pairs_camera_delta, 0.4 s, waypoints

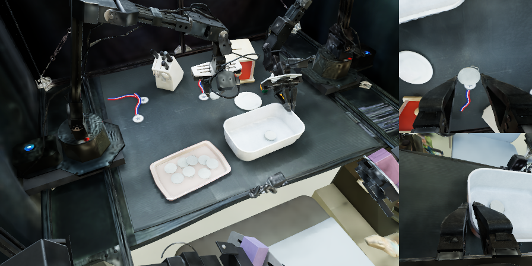R 297 -79 902, 28 94 -18, -88 18 -44, 5. L 50 -133 915, -2 68 73, -96 18 -20, 36. Camera 680, 0 -68 -73

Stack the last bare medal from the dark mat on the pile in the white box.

R: position x=+0 y=+0 z=+0 rotation rx=+0.0 ry=+0.1 rz=+0.0 grip=-4 | L: position x=+156 y=+72 z=-66 rotation rx=+0.2 ry=+7.2 rz=+5.1 grip=-11
